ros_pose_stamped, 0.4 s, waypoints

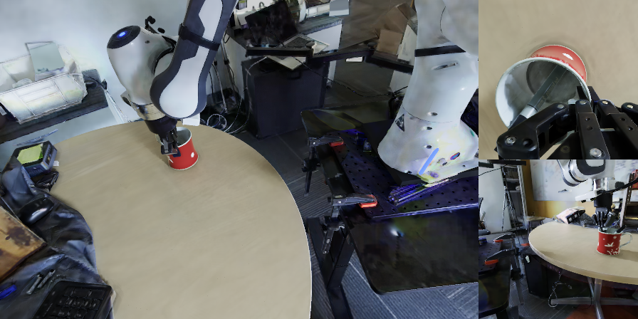R 596 -130 72, -1 -14 -99, 1 99 -14, 5. Camera 420 447 579, 0 -71 -71, -99 10 -11
pose: {position: {x: 0.5960, y: -0.1301, z: 0.0719}, orientation: {x: -0.006, y: -0.998, z: 0.070, w: 0.003}}
gripper: {position: 0.0055}

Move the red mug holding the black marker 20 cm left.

pose: {position: {x: 0.5947, y: -0.1207, z: 0.0998}, orientation: {x: -0.003, y: -0.998, z: 0.069, w: 0.002}}
gripper: {position: 0.0002}
